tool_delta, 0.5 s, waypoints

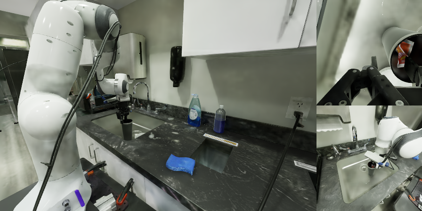R -262 369 878, -2 100 -1, 31 2 95, 49. Camera 400, 0 27 96, 100 1 0

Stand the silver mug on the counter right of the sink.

R501501529499498501499
